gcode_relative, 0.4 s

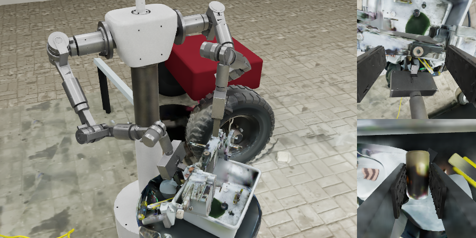R 485 -52 90, 12 25 -96, 59 -79 -14, 22. L 576 65 398, 9 -11 -99, 78 -61 14, 64. Camera 1541 -624 1254, -73 39 -57, 47 88 0

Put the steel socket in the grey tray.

T1 G91 G1 X-15.7 Y-15.9 Z90.2 A9.2 B-0.5 C-6.1 S0.0
T2 G91 G1 X0.2 Y0.0 Z-0.2 A0.0 B0.0 C-0.1 S63.8
